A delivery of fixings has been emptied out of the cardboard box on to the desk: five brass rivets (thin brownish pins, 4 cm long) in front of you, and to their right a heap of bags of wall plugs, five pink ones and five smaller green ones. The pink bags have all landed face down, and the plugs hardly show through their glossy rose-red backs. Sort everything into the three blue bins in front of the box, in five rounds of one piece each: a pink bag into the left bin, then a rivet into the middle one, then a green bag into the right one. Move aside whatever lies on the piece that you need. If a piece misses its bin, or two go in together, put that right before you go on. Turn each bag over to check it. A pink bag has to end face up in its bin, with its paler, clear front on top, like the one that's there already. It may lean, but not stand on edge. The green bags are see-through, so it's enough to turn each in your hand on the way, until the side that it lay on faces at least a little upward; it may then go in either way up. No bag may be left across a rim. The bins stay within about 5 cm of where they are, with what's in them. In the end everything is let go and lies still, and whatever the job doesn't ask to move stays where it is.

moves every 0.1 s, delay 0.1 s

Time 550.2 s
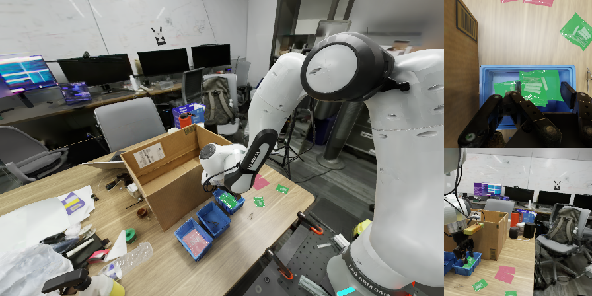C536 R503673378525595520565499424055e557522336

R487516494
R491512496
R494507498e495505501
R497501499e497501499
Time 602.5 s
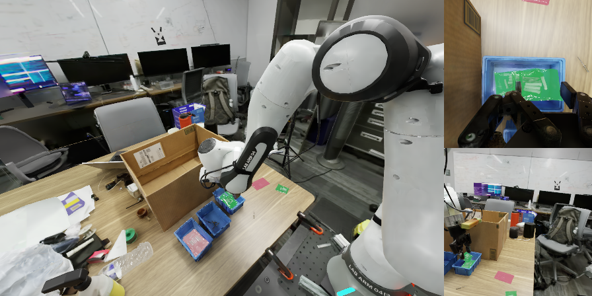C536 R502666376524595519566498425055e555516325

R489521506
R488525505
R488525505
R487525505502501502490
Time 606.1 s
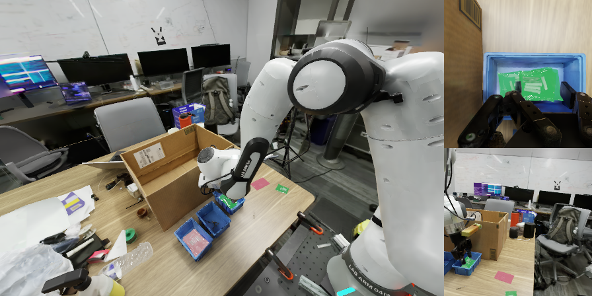C536 R499675377523595520566500425055e549522328

R500500500499500500517
R500500500499500499517
R500500501499500499516
R501500501499500499509
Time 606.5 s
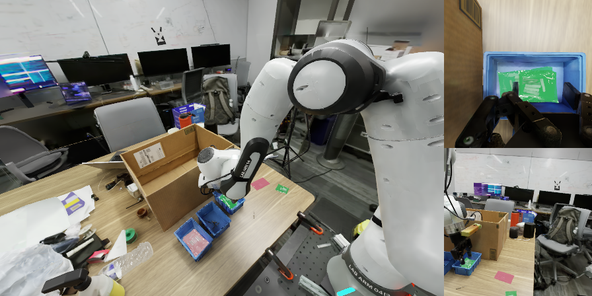C536 R499675377523595520566500425071e549522328

hold
hold
hold
hold
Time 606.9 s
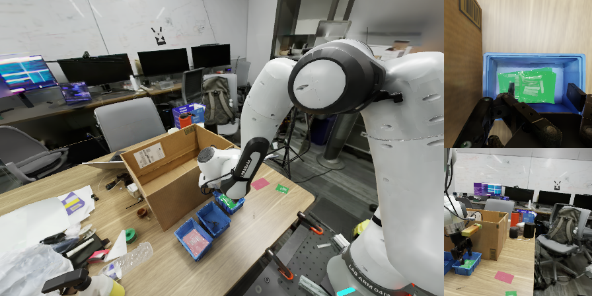C536 R500675377523595520566500425072e549522329

hold
hold
hold
R499493500
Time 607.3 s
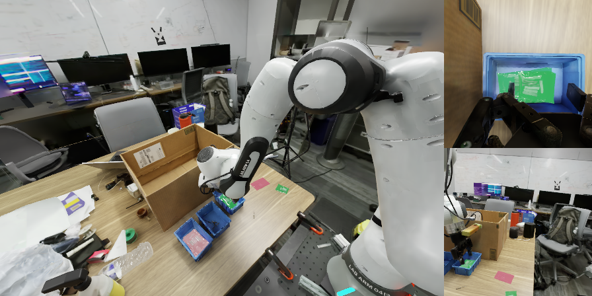C536 R499674377524595519566499425072e550522328

R500485500
R503472502501500501500
R507460505
R522465513505501502500
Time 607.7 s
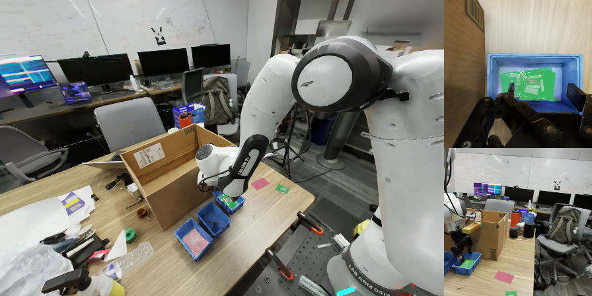C536 R499668379523595520566500424072e553519327

R537475520507501503500
R556492531513503503500
R567505541519505504500
R573514544516509494500
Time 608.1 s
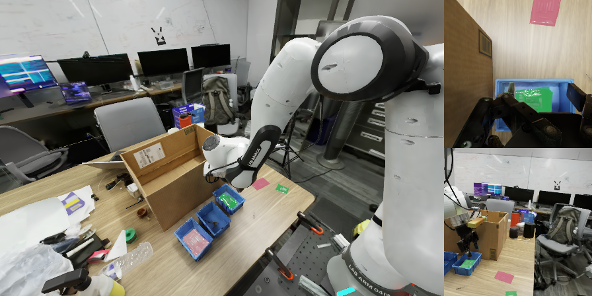C536 R512663389524592530564508423072e557515326

R574518541511513484500
R559523537506513480500
R547530537504510480500
R527540528503507486500
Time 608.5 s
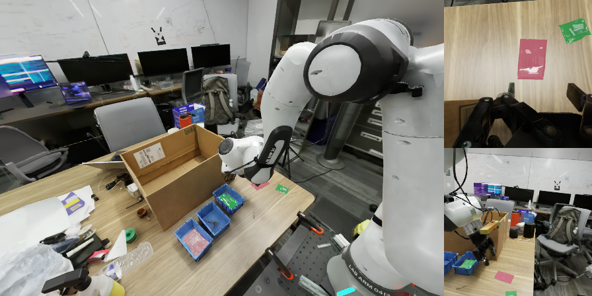C536 R534667400544584532555503417072e556518329

R515547520502505491500
R506545513502503495500
R502538509502502497500
R499529508503501499500
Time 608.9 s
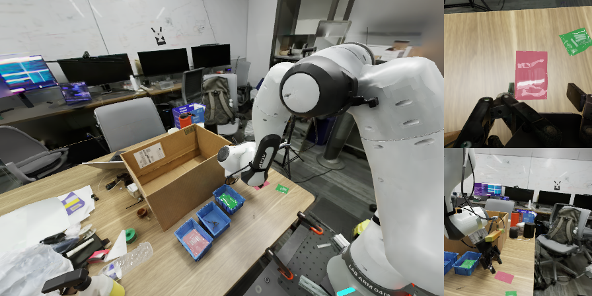C536 R539678403552581529552497415072e550526335

R498521507503501500500
R498516507503501500500
R498513506503500501500
R498512505503500501500
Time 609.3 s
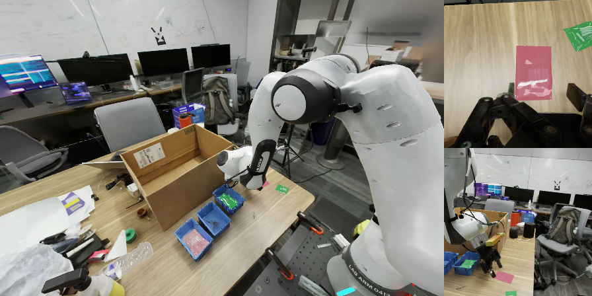C536 R539682403553580529552497415072e548530338

R499511505503500501500
R499511505504500501500
R498511505504500501500
R498511505503500501500
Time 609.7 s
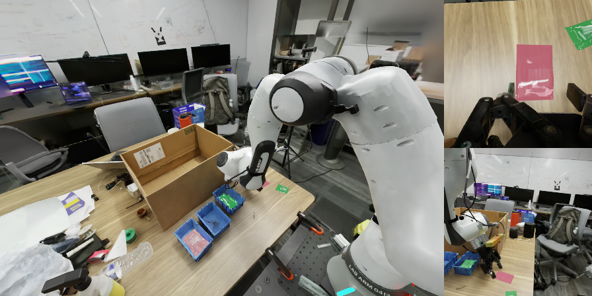C536 R539683403553580528551497414072e547532338

R498511505503499501500
R498510505503499501500
R498509505503499501500
R498508505503500501500
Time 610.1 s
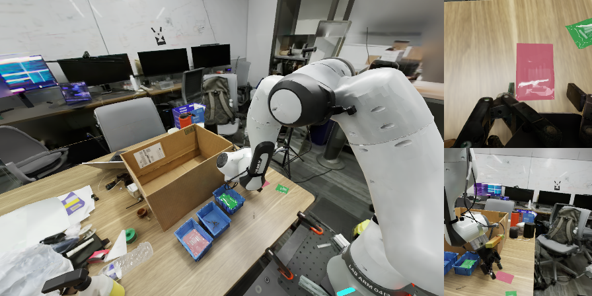C536 R539684403553580528551496414072e547532338

R498507505503500502500
R499507504503500502500
R498506504503499501500
R499505503
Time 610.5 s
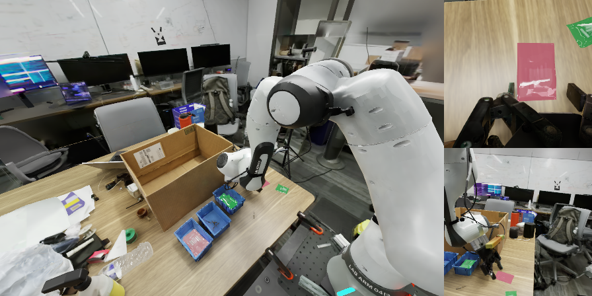C536 R539686404553580530551498414072e546533339

R498503502
R499501501
hold
hold
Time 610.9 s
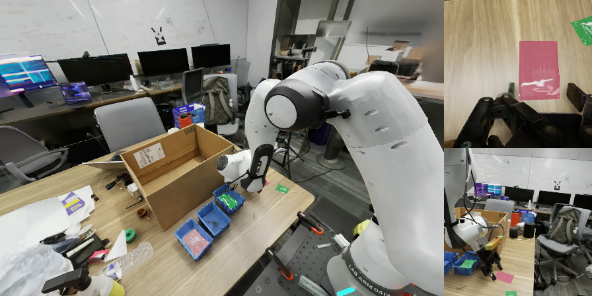C536 R538686405552579531552499414072e545534338

hold
hold
hold
hold
R500499499500500501460
